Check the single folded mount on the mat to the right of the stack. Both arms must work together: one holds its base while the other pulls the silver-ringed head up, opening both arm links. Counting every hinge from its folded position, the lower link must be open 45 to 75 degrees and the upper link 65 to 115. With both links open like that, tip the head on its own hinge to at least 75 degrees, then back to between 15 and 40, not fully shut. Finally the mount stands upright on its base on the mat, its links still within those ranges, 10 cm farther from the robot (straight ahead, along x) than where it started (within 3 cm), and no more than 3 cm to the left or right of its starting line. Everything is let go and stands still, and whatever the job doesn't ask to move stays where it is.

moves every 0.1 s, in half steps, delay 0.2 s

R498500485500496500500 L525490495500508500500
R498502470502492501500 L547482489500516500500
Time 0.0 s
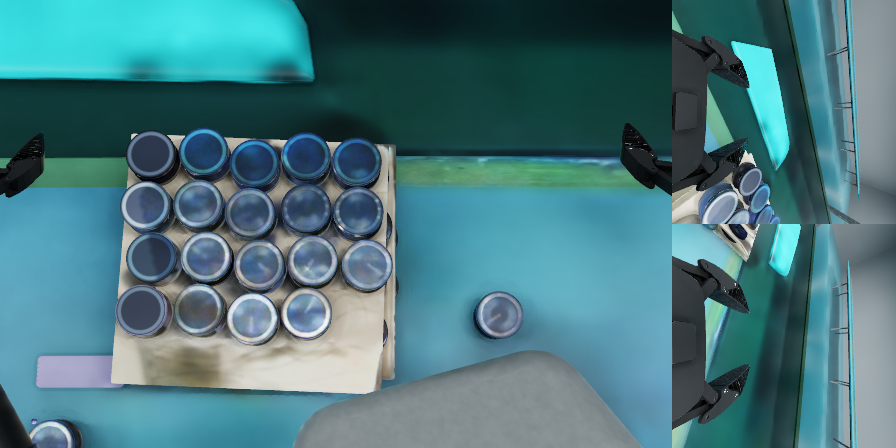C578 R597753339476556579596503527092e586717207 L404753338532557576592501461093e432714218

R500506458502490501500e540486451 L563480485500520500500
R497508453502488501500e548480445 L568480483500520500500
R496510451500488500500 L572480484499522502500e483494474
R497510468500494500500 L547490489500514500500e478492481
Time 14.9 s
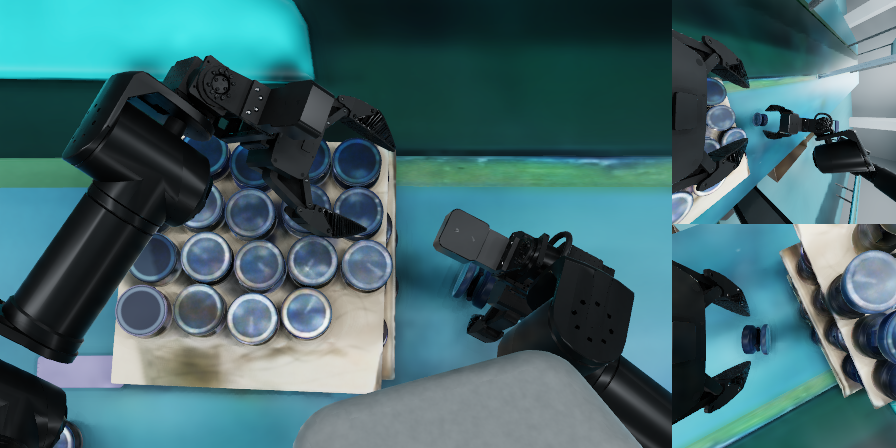C578 R549789288485599508543499590081e600712222 L516742309576559473466500406093e426702250

R502510501
R501504502500500500460
R500500500500500500460
R500500500500500500460
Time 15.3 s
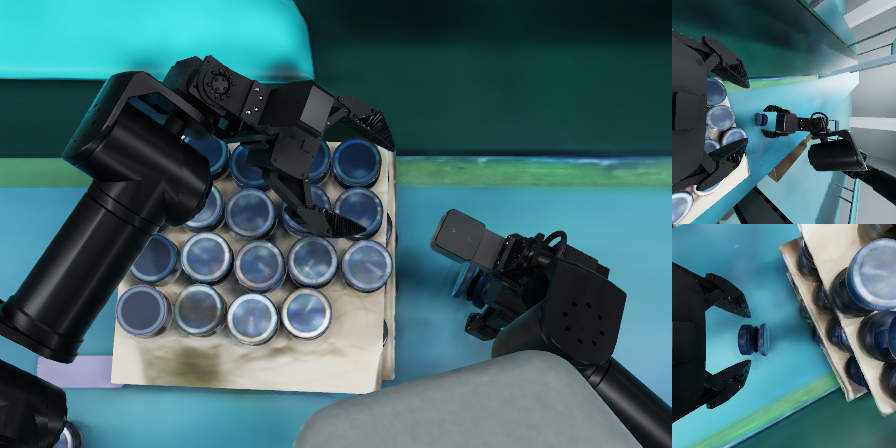C578 R549792288485599507543500590072e598713220 L516742309576559473466500406093e426702250

R500500500499500502460
R500500500499500502460
R502500501500500500460
hold
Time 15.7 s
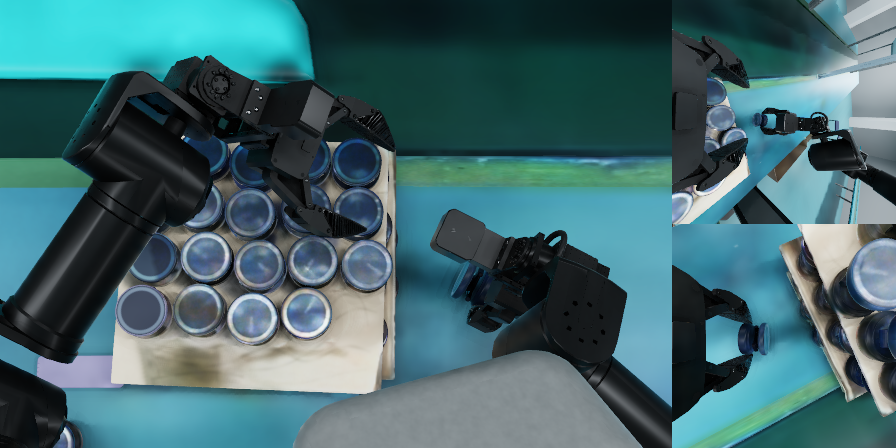C578 R549792288485599507543500590057e598713220 L516742309576559473466500406093e426702250

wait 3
R500496500504502507490
R498492501508502515490
R502488501512504522490
R504486501515504527490
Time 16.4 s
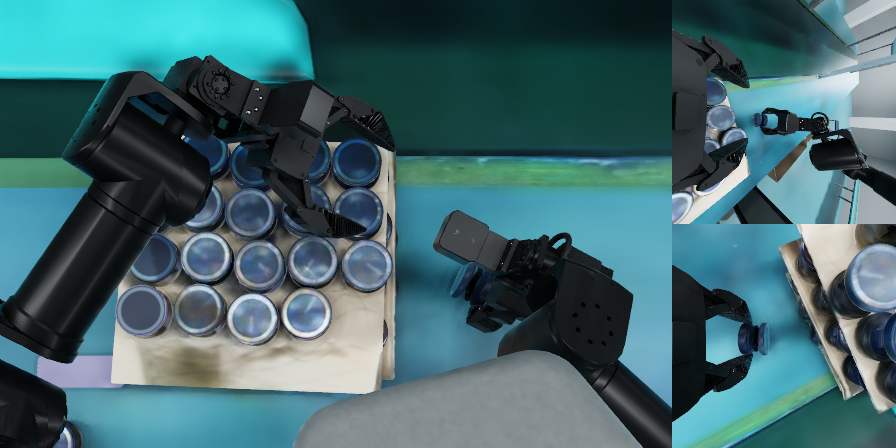C578 R548791289481598509543500590057e598713217 L516742309576559473466500406093e426702250

R508486500514504529490
R510486503514504529490
R513486506514506529490
R513488506514506529490
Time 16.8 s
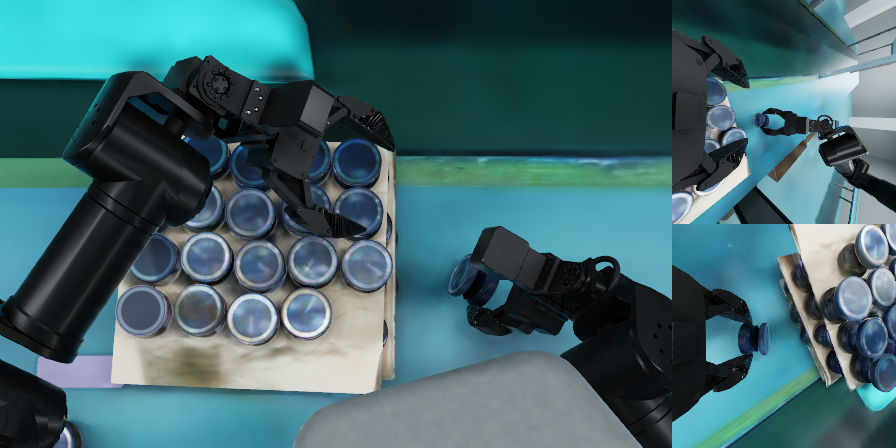C578 R547788289462590519544499590057e601711203 L516742309576559473466500406093e426702250

R512494510515506527490
R512498510515506527490
R511504512514506529490
R513508512514504529490
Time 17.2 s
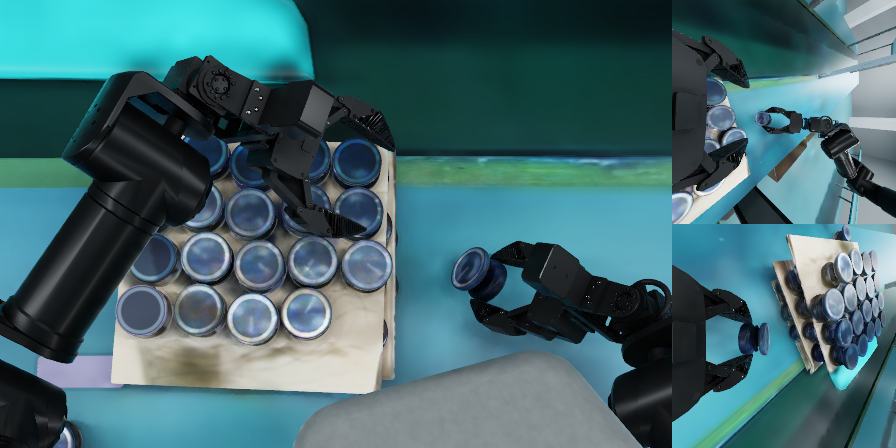C578 R547785292442575532546498589057e603708193 L516742309576559473466500406093e426702250

R514512510512504529490
R512516510512506529490
R509516511514506529490
R508516509514504529490
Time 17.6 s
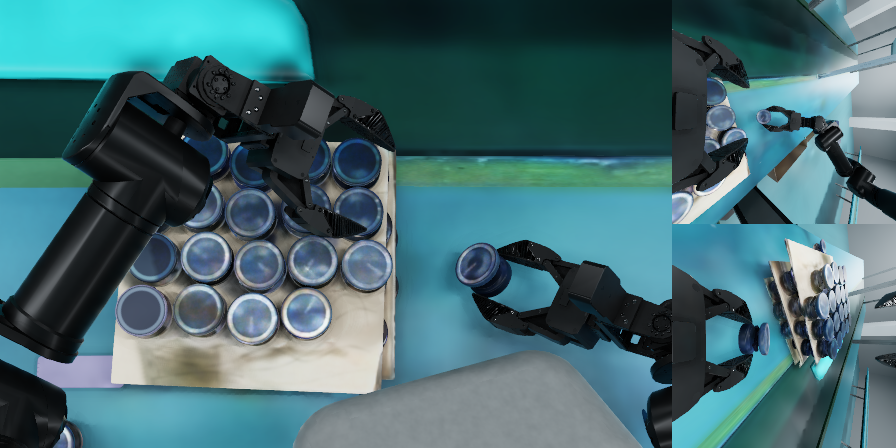C578 R548786293429559539547499588057e602708192 L516742309576559473466500406093e426702250

R506518508512504524490
R503518509507504519490
R498516506503502509490
R500516506
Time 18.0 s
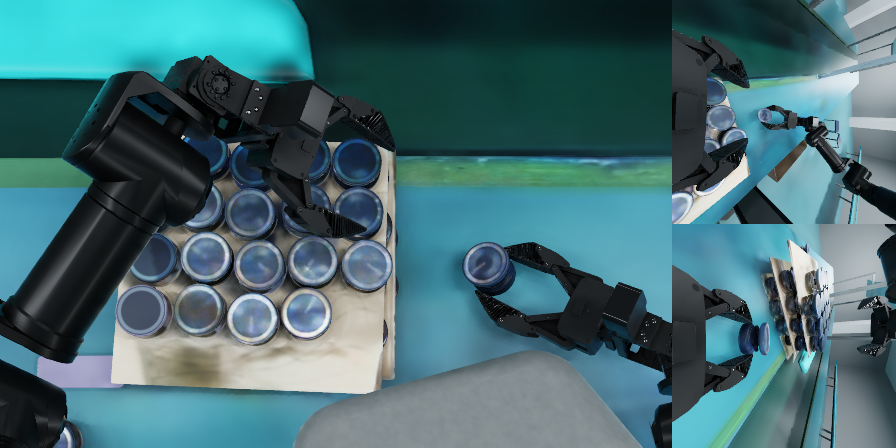C578 R549789294420539546549500587057e599712199 L516742309576559473466500406093e426702250

R499508504
R500506500
R500504500
R500506500e507498511
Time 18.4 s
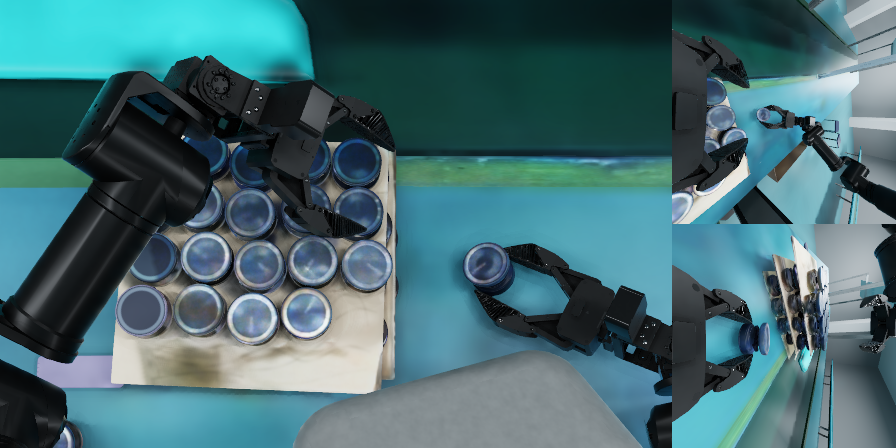C578 R549792295420538546550500587057e597713202 L516742309576559473466500406093e426702250

R500504500e509498513
R502506499
R501506498500500500536
R501504498500500500536
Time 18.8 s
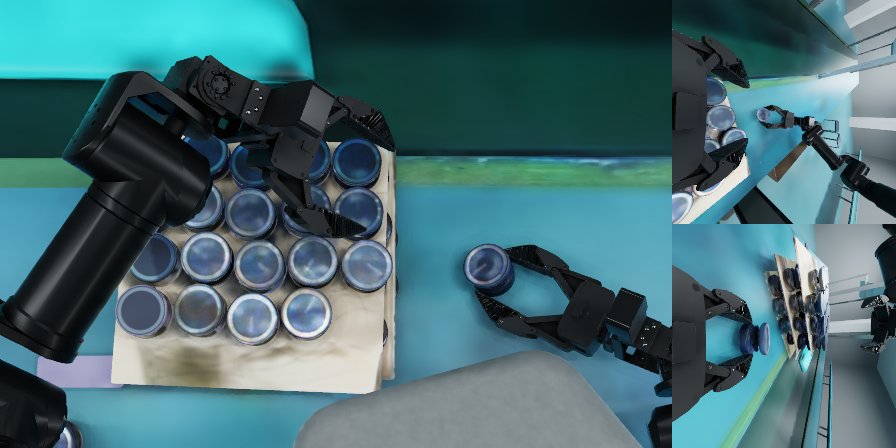C578 R549792295420537546550500587057e598713204 L516742309576559473466500406093e426702250

R500502500500500500532
R498500501500500500516
hold
hold
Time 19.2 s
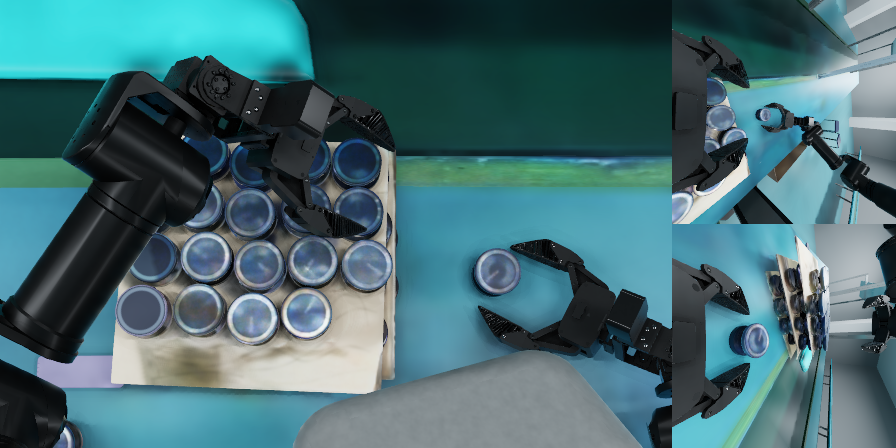C578 R550793294420538546550500587090e598713204 L516742309576559473466500406093e426702250

hold
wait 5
R501502504499500498485
R502506507495498494485
R503502505497498495460
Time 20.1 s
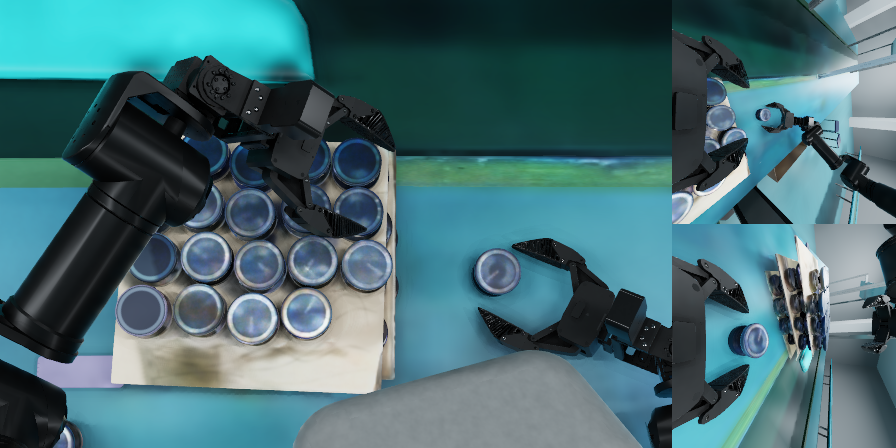C578 R550793295420538546550500587091e598713204 L516742309576559473466500406093e426702250

R504500501499500498460
R502502499500500500460
R503502497500500500460
R502502499498500499460
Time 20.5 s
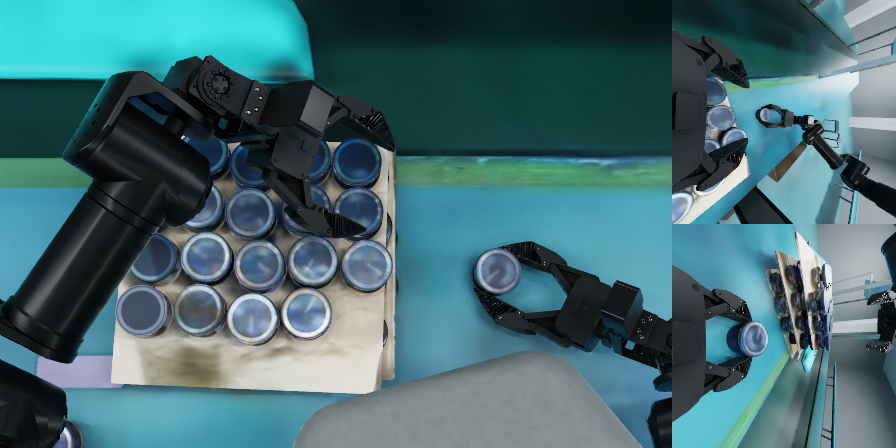C578 R549793296420540545549500587057e599713204 L516742309576559473466500406093e426702250

R502502499498500499460
hold
hold
hold
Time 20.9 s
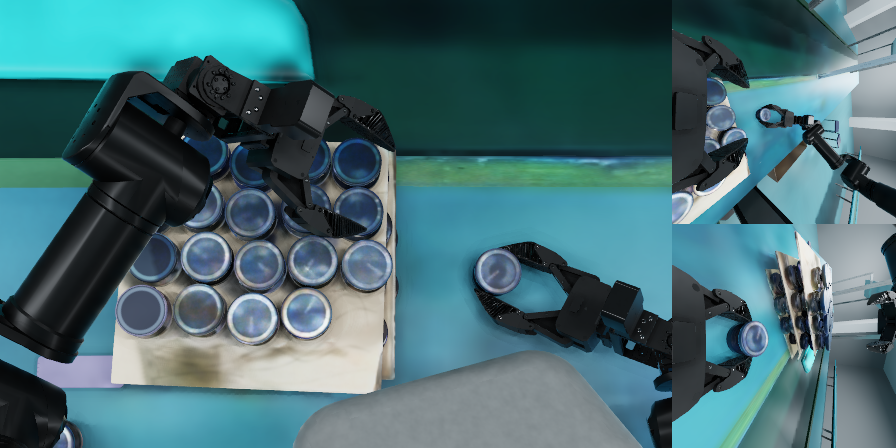C578 R549793296420540545549500587057e599712204 L516742309576559473466500406093e426702250

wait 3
R502486501500498500490 L520506497
R501470502500494500490 L538512497
R500452513502490501490 L559518492
R499440523504490501490 L569520491
R499448523504492501490 L559516492499502502500
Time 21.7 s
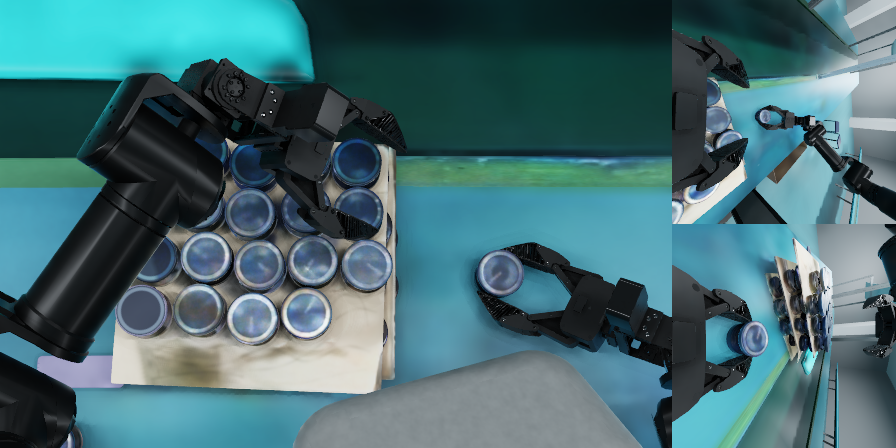C578 R550791295419541542546502589057e601712203 L521744308576559473467500406093e429702251

R498452522504492501490 L559516492
R497454524502492501490 L558518494
R499450531504492499490 L557516490499500502500
R498466522504496501490 L533510495
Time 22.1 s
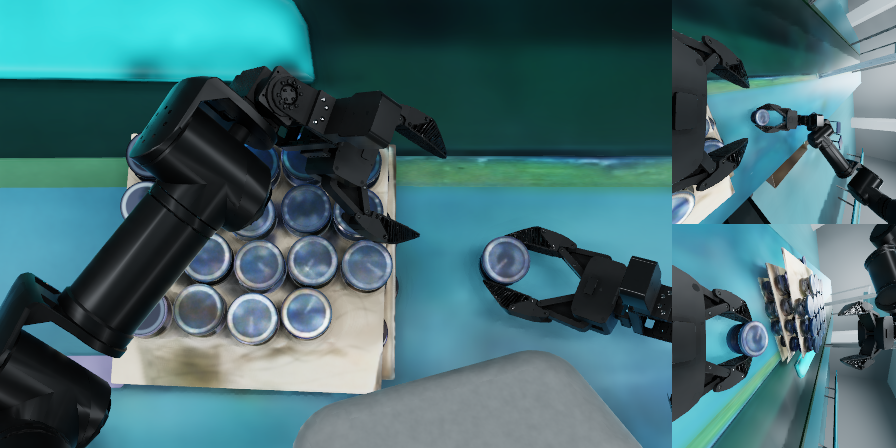C578 R550782298417541536541502591057e605710203 L533748308575560473466500406093e436704253

R499474518504496501490 L526506497
R497476516 L525510499
R496472520504496501490 L531508495
R495474515 L524506497
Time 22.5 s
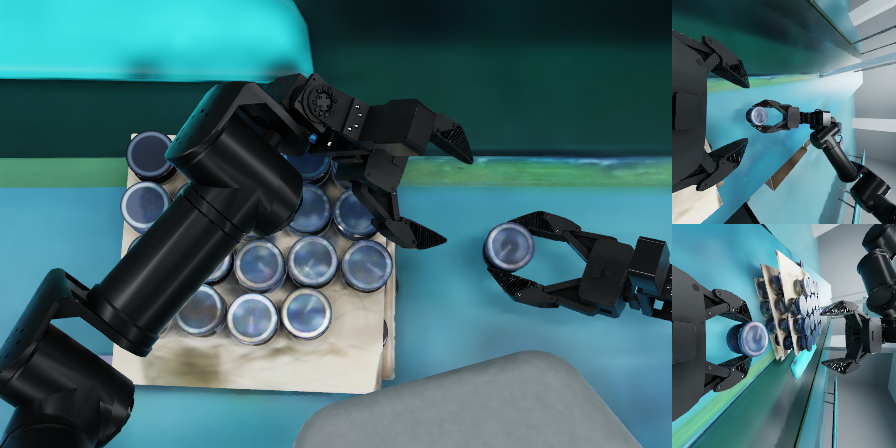C578 R550777302415542533537501593057e607709205 L541750307575561473467500406093e441705254

R498480514502496501490 L520506497
R496480513 L517506499501500502500
R498482514 L518504497e500492513
R495482511 L518502497e500490515
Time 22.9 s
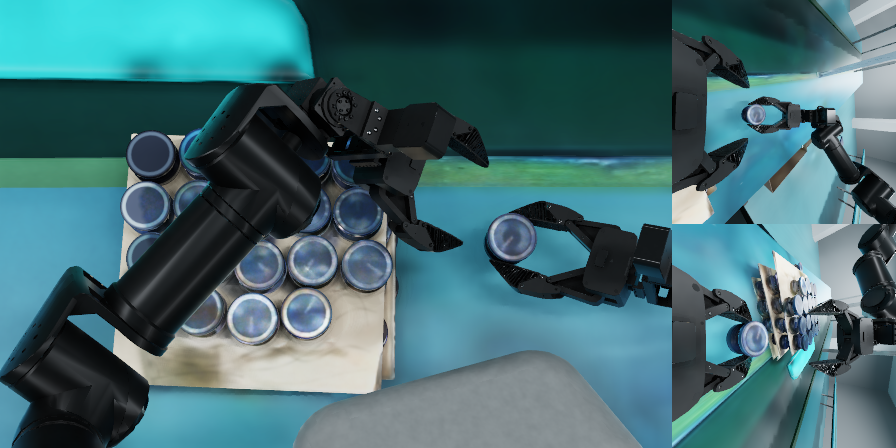C578 R550774303415541532535501594057e608709206 L544751306575561473467500406093e444705255

R497482512502496501490 L511506497
R497484510 L507506498
R497488510 L504500499
R495494503
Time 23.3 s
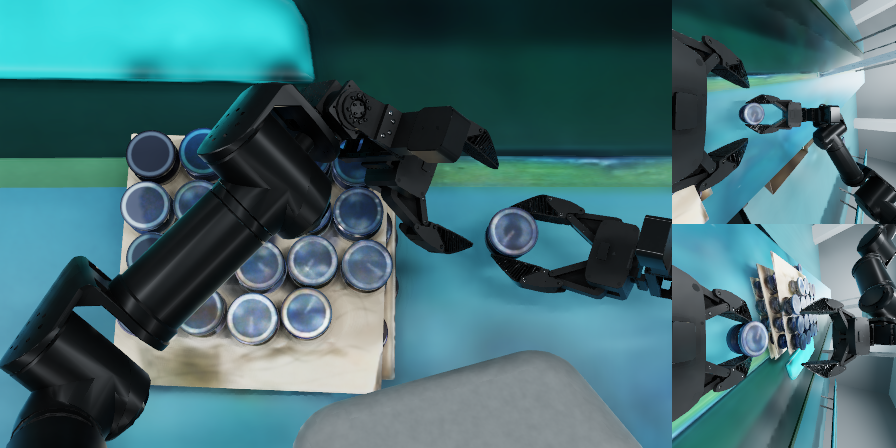C578 R551772305414541530533501594057e608709208 L547752306574562473466500406093e444704256

R495494503
R495494503
R495494503
R497494503
R497494503
R498496501
hold
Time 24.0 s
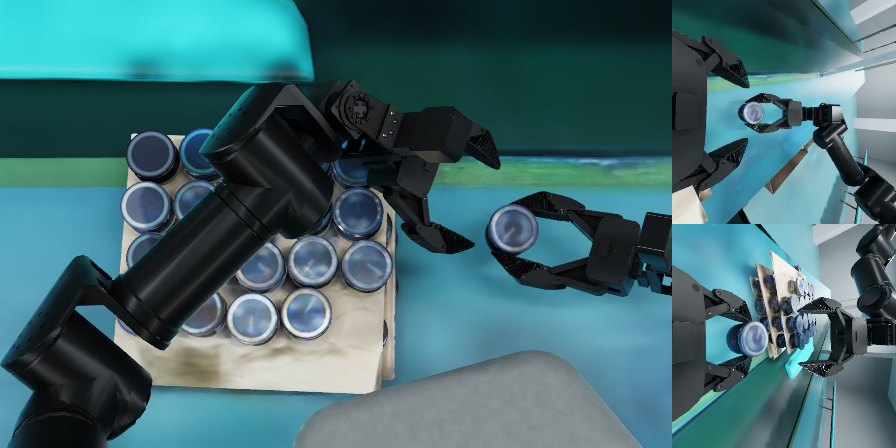C578 R550771305414541530533500594057e608709208 L547752306574561473467500406093e445704256

hold
hold
L507508496
L516514494
L524526490
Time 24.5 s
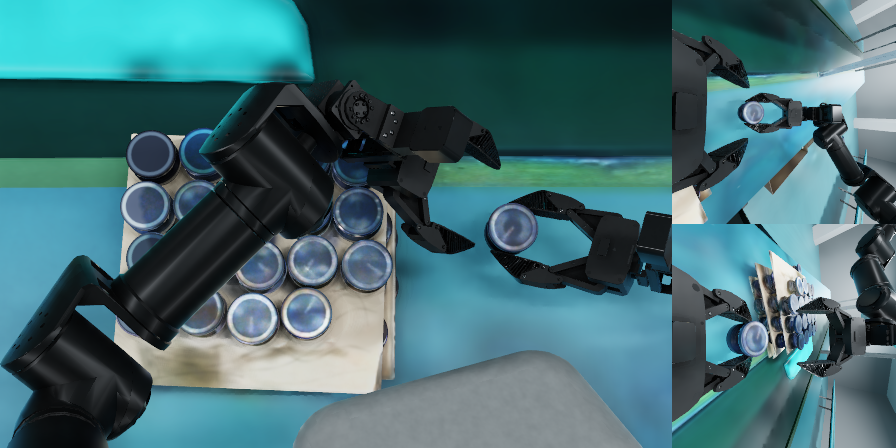C578 R550771305414541530533500594057e608709208 L548752306574561474467500406093e445704256

L526536489
L515528490
L513526491e503494509
L514526494e503492511
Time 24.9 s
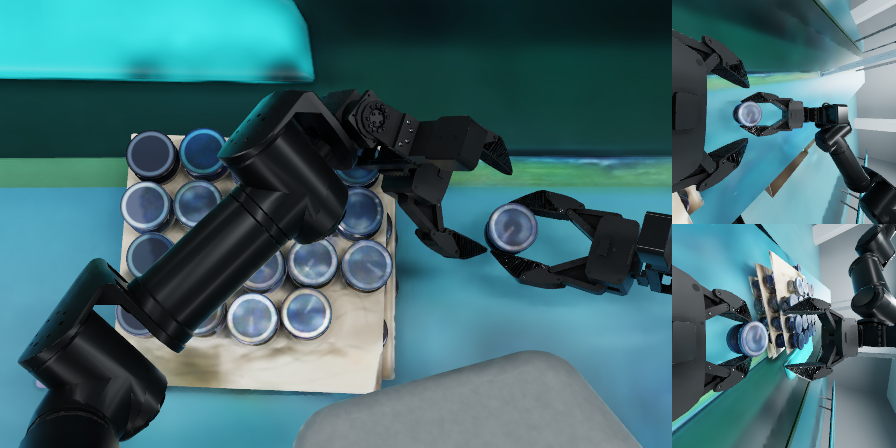C578 R550771305414541530533500594057e608709208 L552757305574561474466500406093e448705257

L508528494
L506516495
L509512497500502500487
L509512497502502501487
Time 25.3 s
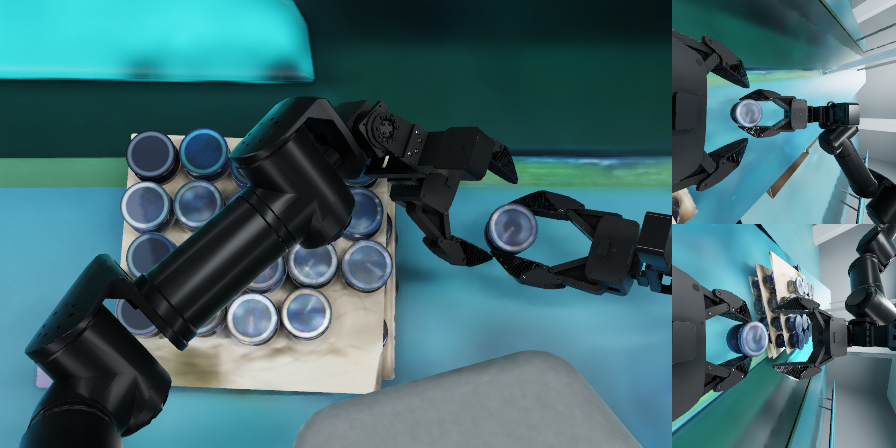C578 R550771305414541530533500594057e608709208 L554761304574562473466500406093e450704258

L509514497502500501489
L509512497500500500495e500494508
L510514495e499492510
L505514497
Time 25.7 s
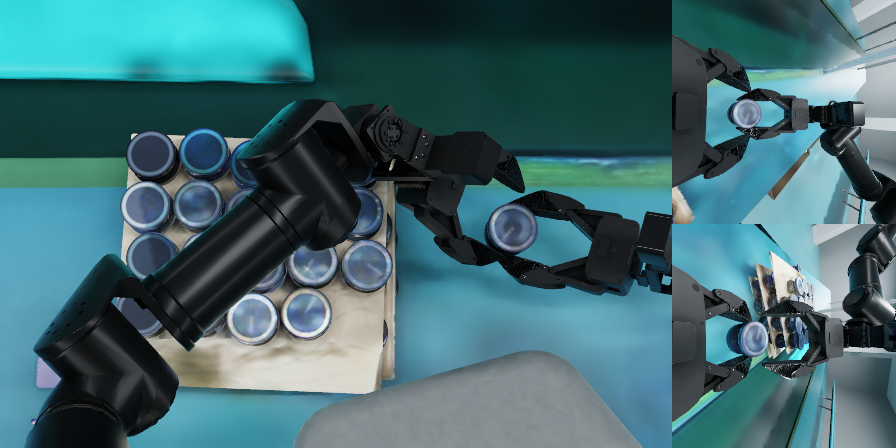C578 R550771305414541530533500594057e608709208 L556763303574561473466500406080e451704258

L502510499
L502502499500500500460
L500500500500500500460
L500500500500500500460
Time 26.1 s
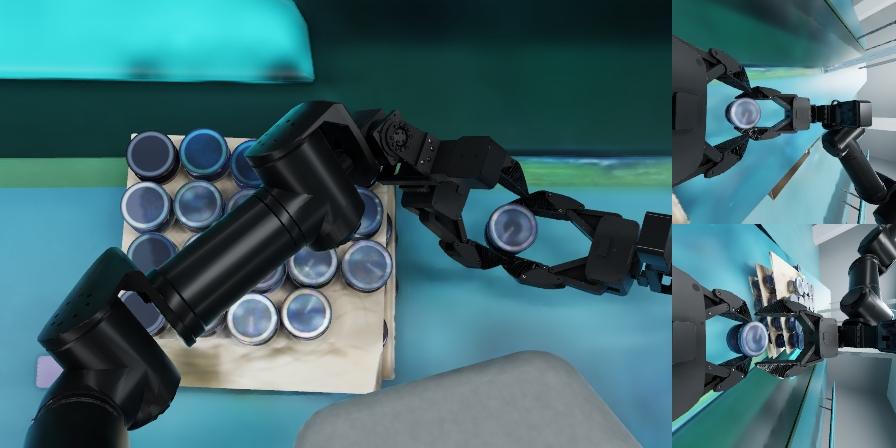C578 R550771305414541530533500594057e608709208 L558765303574562473466500406077e452703259

L500500500500500500460
L500500500500500500460
L500500500500500500460
hold
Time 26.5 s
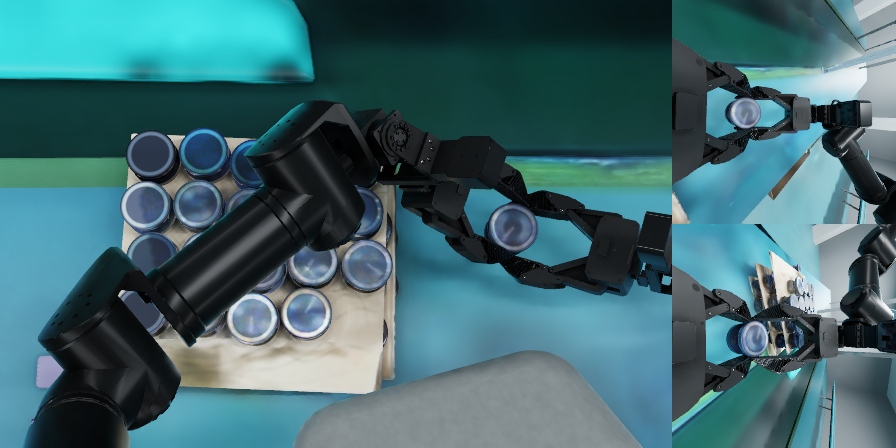C578 R550771305414541530533500594057e608709208 L557765303574562473466500406061e452703259

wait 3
L500490500
R500500500499500502490 L499482498501500498490
L497470497
R502504501 L497462495
R502504501 L497458495
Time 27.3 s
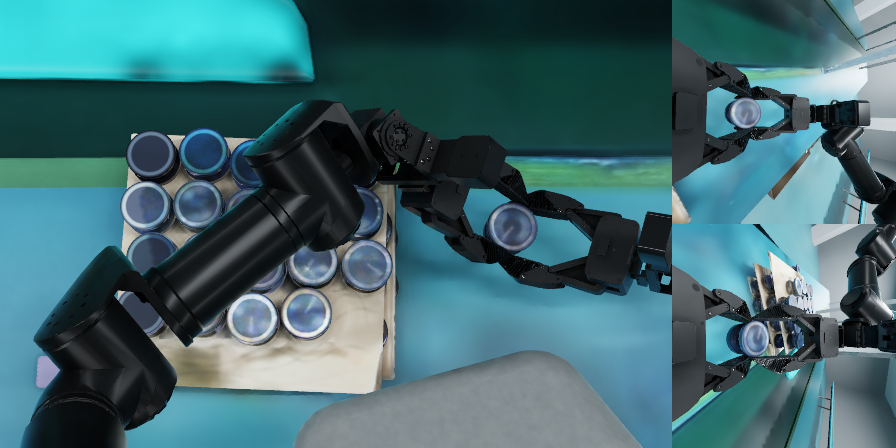C578 R550771305413540530533500594057e608709208 L557763302574562473466500406061e450703259

R502504501498502501490 L497458495503502497490e475490507
R501504498494502505490 L497460495504502493490e470492502
R499502498494500507490 L497466495507500492490
R499502498496500505490 L499478498506500493490
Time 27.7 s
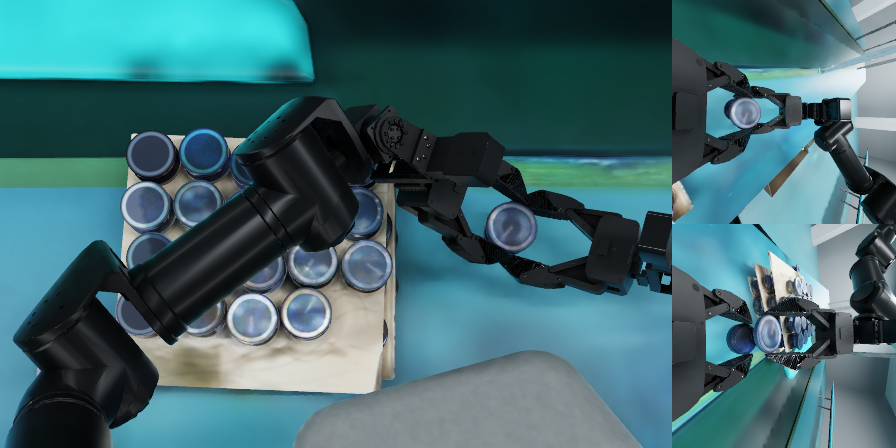C578 R550771305413540530533501594057e608709208 L556757301574562473466500406061e446702259

R497502497493500508490 L502484501507500490490
R493500494487500515490 L505486504511500484490
R490500493484500520490 L503486503515500477490
R488500492481500522490 L503486503518500474490
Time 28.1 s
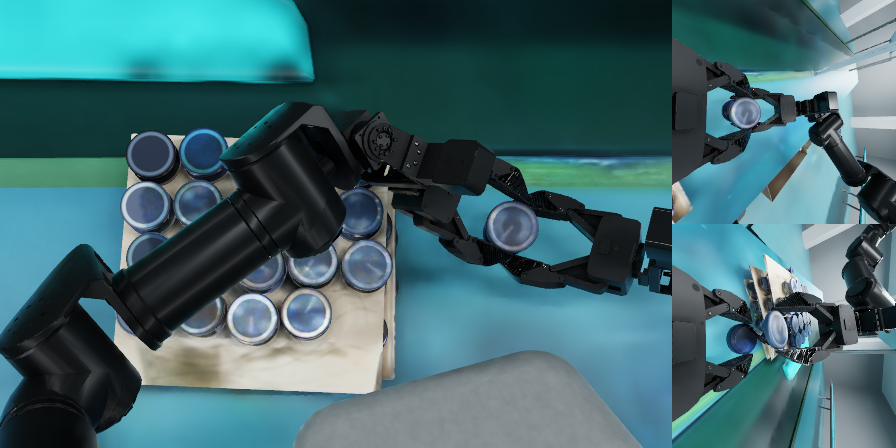C578 R549770305411536529533508594057e607709210 L555754301578558476466507406061e442703258

R488500490481500523490 L503488503518500474490
R490498493480500525490 L505490504520500475490
R490498493480500525490 L503490503518498476490
R490498493481500522490 L503490505518498476490
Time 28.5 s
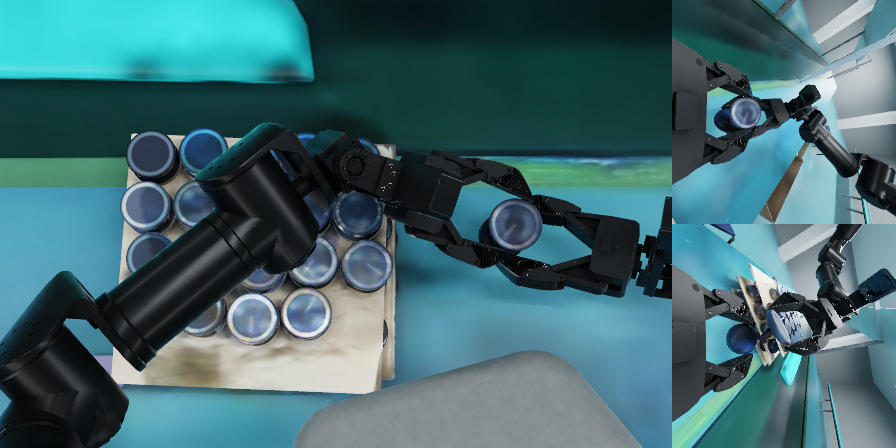C578 R548769303406524525531525592057e604711213 L556752301587547483468525409061e439705253

R491498495484500518490 L503490505515498479490
R491498495487500515490 L505492506511498484490
R494498498493500508490 L505492506505500491490
R496500499 L505492506
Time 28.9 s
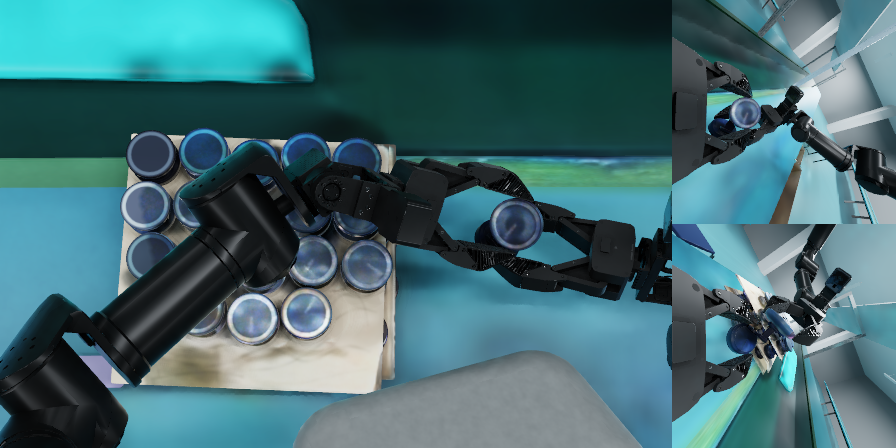C578 R546769302403512522525541587057e602712217 L556751301593535488473541413061e439707250

R496498499 L503490503
R496498499 L503490503
R496498499 L503490503
R496498499 L503490503
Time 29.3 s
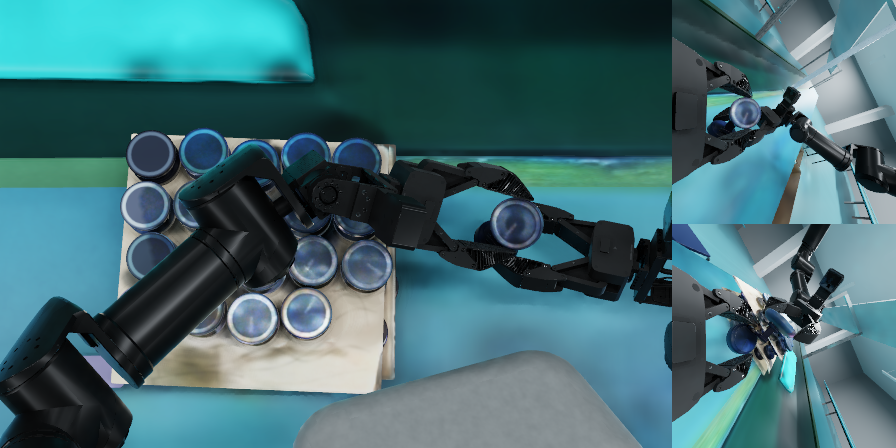C578 R546769302403511523525542587057e601712218 L556751302593534488474541413061e440707250

R497498497 L503492503
R497500497 L504494501
R497500497 L502494501
L502496501
hold
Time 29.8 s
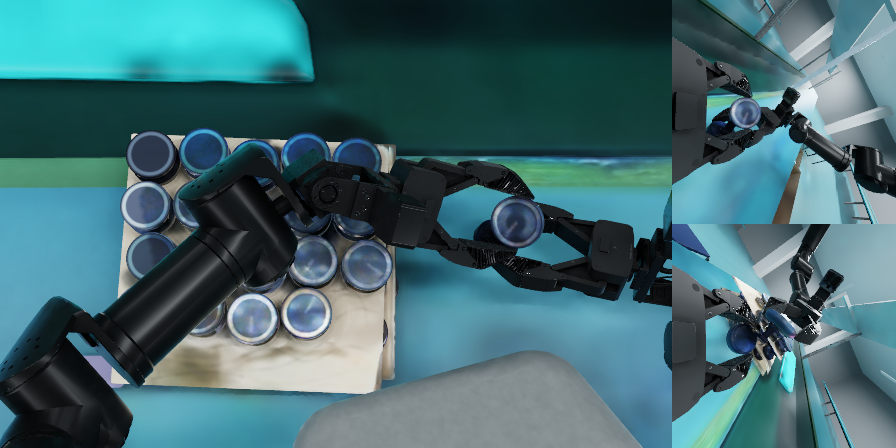C578 R546768302403511522525542587057e601712218 L557751302593534488474542413061e440707250

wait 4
R500502500503500497490 L499502498499500502490
R502504501504500495490 L495504496496500505490
R503504503504500493490 L491508495496500507490
R505504504505500491490 L490510493496500507490
R509504505510500488490 L490512493490500512490
R511504505513502483490 L490516493486502519490
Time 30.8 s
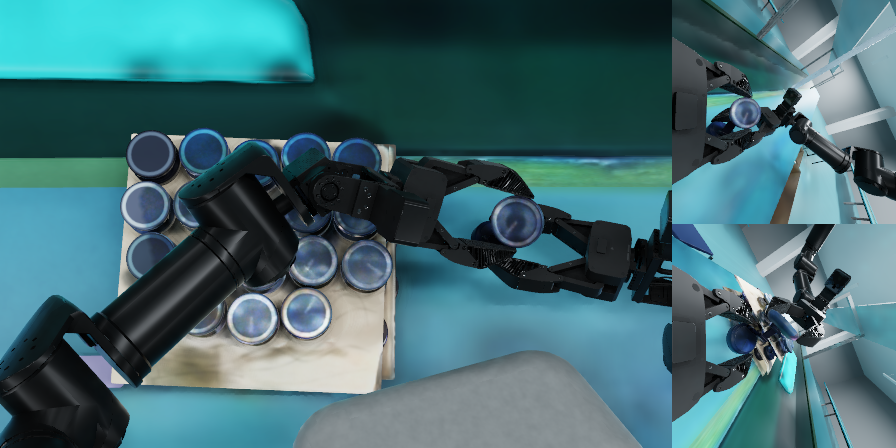C578 R545769302403513522526539588057e601712217 L556750302593535488474539412061e439707250

R514502510516502480490 L492514493485502523490
R514502510517500478490 L492514493485500523490
R516502511517500478490 L490516493482502524490
R516500511519502478490 L490518493482502524490
